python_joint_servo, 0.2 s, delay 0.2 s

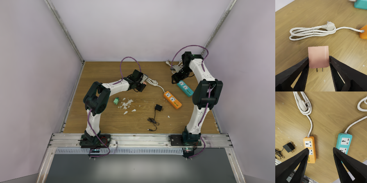R joints 0 117 107 -75 -11 -34, 413 -276 132, 8 18 -98, 57 -81 -10, 58. L joints -37 118 80 -15 2 5, 414 -13 64, 46 -40 -79, -67 -74 -2, 44. Camera -114 17 849, 51 0 -86, 1 -100 0
right.servo_j([-0.006, 2.046, 1.864, -1.307, -0.185, -0.599])
right.gripper.move(0.058)
left.servo_j([-0.650, 2.053, 1.403, -0.263, 0.042, 0.094])
left.gripper.move(0.044)

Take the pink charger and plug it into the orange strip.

right.servo_j([0.075, 1.998, 1.901, -1.413, -0.328, -0.508])
left.servo_j([-0.675, 1.881, 1.149, 0.109, 0.109, 0.156])
left.gripper.move(0.030)
